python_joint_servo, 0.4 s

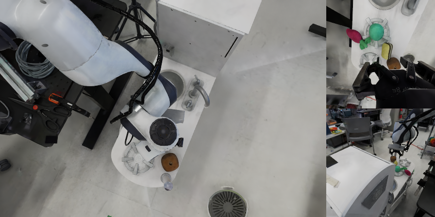R joints 1 70 -9 -80 14 149 57, 674 -74 116, 0 0 -100, 94 33 0, 74. Camera 702 -129 1021, -10 19 -98, 89 46 0
arm.servo_j([0.020, 1.217, -0.156, -1.389, 0.244, 2.595, 0.994])
arm.gripper.move(0.074)

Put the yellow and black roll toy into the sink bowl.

arm.servo_j([0.006, 1.416, -0.158, -1.188, 0.268, 2.595, 1.080])
